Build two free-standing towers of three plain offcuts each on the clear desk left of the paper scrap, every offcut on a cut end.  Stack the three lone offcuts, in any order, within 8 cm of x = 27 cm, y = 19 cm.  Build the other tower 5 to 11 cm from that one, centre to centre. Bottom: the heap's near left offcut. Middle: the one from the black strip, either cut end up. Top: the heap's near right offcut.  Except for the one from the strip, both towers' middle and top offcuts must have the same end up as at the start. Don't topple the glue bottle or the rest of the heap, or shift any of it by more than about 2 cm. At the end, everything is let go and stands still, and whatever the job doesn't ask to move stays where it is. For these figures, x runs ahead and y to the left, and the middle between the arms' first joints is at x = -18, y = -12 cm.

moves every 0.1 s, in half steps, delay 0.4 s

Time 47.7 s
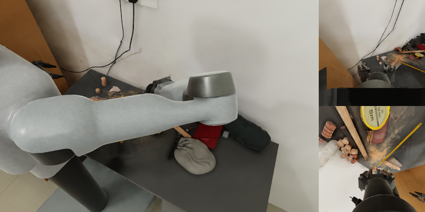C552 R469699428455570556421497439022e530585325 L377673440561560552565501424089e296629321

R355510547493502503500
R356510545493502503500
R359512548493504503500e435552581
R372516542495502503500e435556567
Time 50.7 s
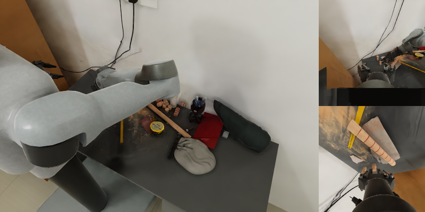C552 R410712450458574552422500437022e505610360 L377673440561560552565501424089e296629321

hold
hold
R500502500500500500514
R500500500500500500514
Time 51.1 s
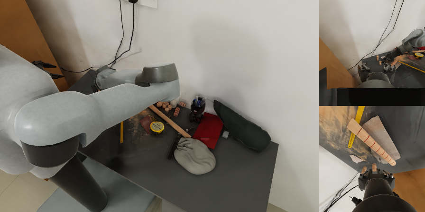C552 R410712450458574552422500437022e505611360 L377673440561560552565501424089e296629321

R498500500500500500511
hold
hold
hold
hold
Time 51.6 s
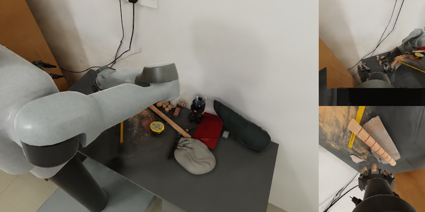C552 R410712450458574552422500437034e505611360 L377673440561560552565501424089e296629321

R508480489
R517460478
R534450475497508506494
R544452474497514510494
R559468472486540526495
R571482470478564541500
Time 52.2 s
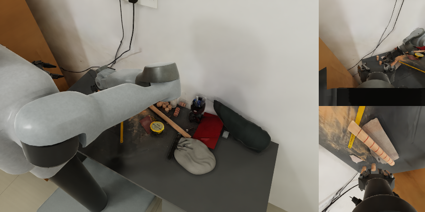C552 R411709447458574552423500437035e508610357 L377673440561560552565501424089e296629321

R584498464470578550500
R591504459467584556500
R595504460469586556500
R595508458468586554500
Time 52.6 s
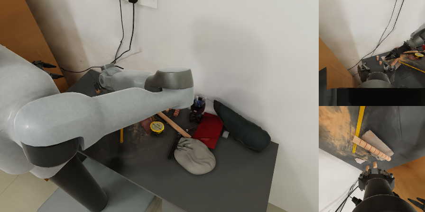C552 R422701443460572557410480461029e516611345 L377673440561560552565501424089e296629321

R593508457467586556500
R593504459469586556500
R595504458471584556500
R593504457475582557500
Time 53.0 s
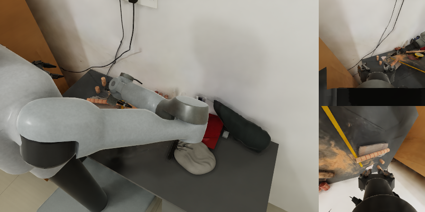C552 R440701436468571563422442526029e523619323 L377673440561560552565501424089e296629321

R595504458481584560500
R595506458487584563500
R598508456487584563500
R600510454487584563500
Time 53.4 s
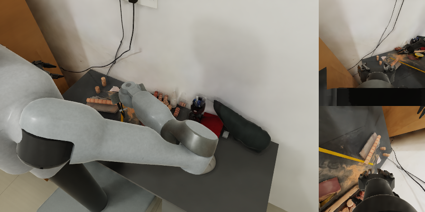C552 R459702428477573565483431571029e524624304 L377673440561560552565501424089e296629321

R596508456489584561500
R596510454487584561500
R592510453487582563500
R593506457489582561500
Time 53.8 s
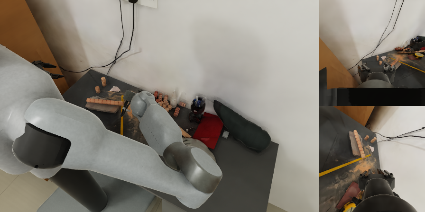C552 R477702421485569571558448563029e521627286 L377673440561560552565501424089e296629321

R596512456492556539500
R594516455495528519500e517450468
R581526470495512507500e524452489
R569532486
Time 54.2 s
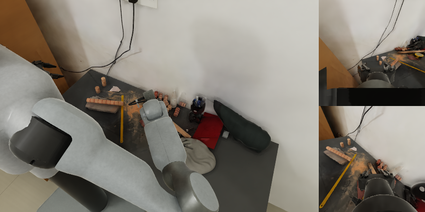C552 R496703412496571570598491515029e518627273 L377673440561560552565501424089e296629321

R533534507
R511538520
R497524518
R499508508e505500509
